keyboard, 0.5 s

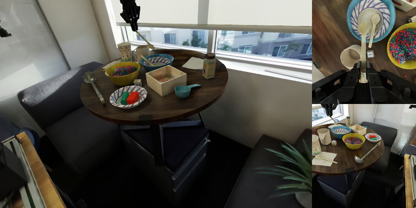R -125 138 856, 6 99 9, -54 10 -83, 10. Camera 361, -7 60 80, 99 11 0

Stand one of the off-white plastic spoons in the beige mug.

> a3 r10 w52 i6 e9 j14 x9
